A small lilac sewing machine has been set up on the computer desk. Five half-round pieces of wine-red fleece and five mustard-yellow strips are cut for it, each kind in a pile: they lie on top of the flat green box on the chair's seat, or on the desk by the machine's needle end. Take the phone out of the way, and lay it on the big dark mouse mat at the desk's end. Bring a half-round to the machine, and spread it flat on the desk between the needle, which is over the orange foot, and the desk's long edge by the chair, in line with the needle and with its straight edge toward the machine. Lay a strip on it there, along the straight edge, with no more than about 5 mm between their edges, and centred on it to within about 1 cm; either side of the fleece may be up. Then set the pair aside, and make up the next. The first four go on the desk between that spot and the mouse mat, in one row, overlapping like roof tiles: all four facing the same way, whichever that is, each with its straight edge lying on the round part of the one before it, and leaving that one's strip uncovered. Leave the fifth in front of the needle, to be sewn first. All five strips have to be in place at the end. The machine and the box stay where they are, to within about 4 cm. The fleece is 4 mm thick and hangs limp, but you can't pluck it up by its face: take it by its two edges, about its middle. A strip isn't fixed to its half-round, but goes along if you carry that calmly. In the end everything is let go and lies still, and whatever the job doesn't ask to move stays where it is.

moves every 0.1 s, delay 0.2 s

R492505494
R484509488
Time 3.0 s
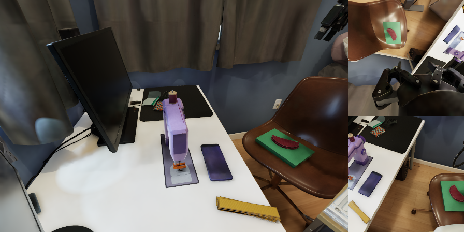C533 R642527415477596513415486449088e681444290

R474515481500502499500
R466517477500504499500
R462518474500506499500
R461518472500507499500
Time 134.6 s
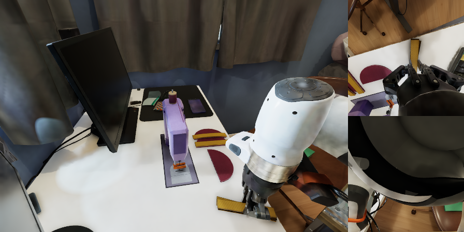C533 R547611302499600499482499402025e616455321

R505448518501517498490
R507459526500521498490
R508470529500524498490
R507481531500525498490
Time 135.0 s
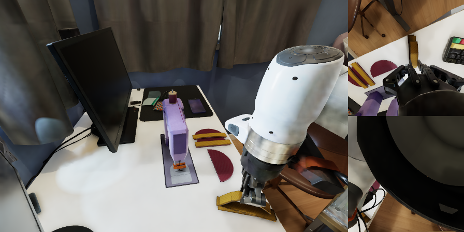C533 R543597306498600500464500407025e623450320

R506489532499526498490
R504493533499527498490
R502495534499527498490
R499494534499527498490
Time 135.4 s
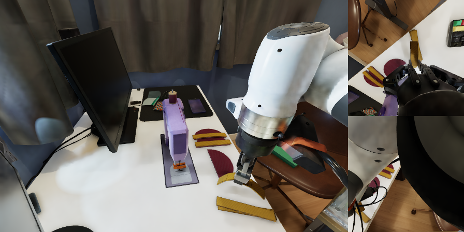C533 R542594315498600501444499417025e627448320

R497495533498528498490
R496496532498528497490
R495497531498528497490
R494501530498527497490
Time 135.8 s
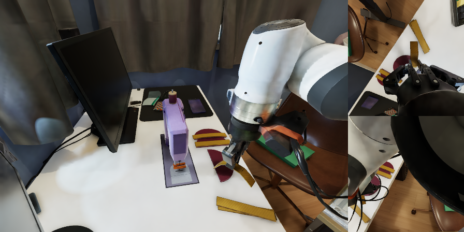C533 R540593327498600502421499438025e627448323

R494504529497527498490
R495511527497527498490
R495518524497527498490
R496527517497526498490
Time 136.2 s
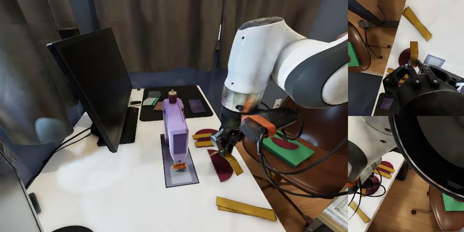C533 R538594337498600502408499462025e624450325

R496533510497525499490
R496527504497518499490
R496526499498511500490
R496523497498506500490
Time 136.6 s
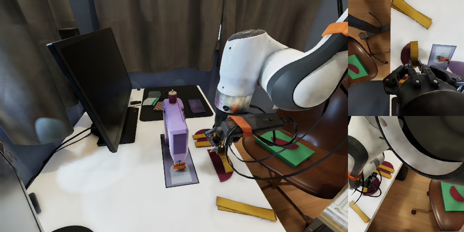C533 R538602342501600502401501483025e619454328

R497520497498504501490
R498518498
R498514499
R498511499
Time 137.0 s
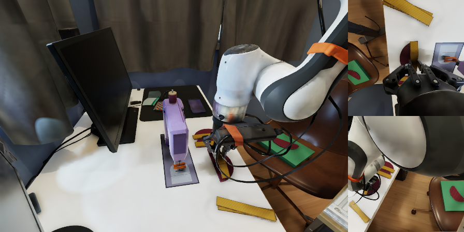C533 R537608341500600501401500486025e615457329

R498510499
R498510498
R498510498
R498510499
